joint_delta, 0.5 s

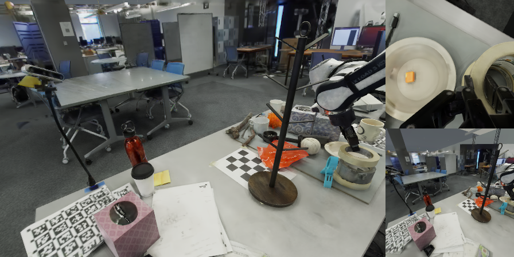R joints -14 47 -15 -85 -14 112 -47, 529 -363 123, -45 -24 -86, -48 88 0, 20. Camera 440 469 542, 70 -55 -46, -64 -77 -6

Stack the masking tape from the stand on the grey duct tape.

R492515506497501519505480
